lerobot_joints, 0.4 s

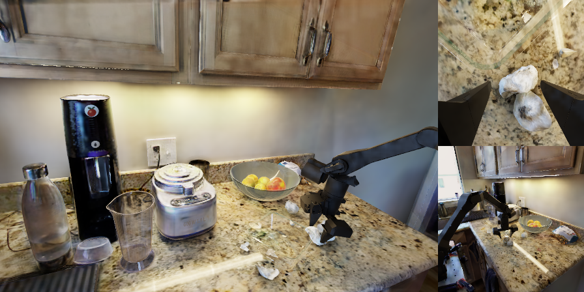R joints 20 136 99 -46 -6 -51, 433 176 44, 7 14 -99, 95 -32 2, 69. Camera 20 698 502, 88 -36 -31, -36 -93 5
{"j1.pos": 19.9, "j2.pos": 136.3, "j3.pos": 98.6, "j4.pos": -45.9, "j5.pos": -6.3, "j6.pos": -51.3, "grip.pos": 81}

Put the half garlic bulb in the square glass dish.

{"j1.pos": 19.8, "j2.pos": 137.9, "j3.pos": 99.4, "j4.pos": -46.0, "j5.pos": -6.6, "j6.pos": -52.2, "grip.pos": 82}
